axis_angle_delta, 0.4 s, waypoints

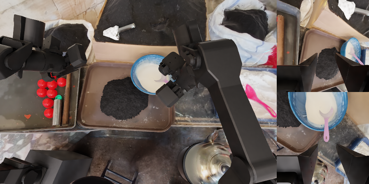R 423 -103 160, 22 1 -97, 82 -55 18, 39. L 396 261 155, 50 -29 -81, 35 -79 50, 40. Camera 176 -31 628, 36 11 -92, 29 -96 0

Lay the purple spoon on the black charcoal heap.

right position: 1.8 -0.1 -6.7; rotation: -0.30 0.11 -0.95 0.5; gripper: 3.2
left gripper: 4.1
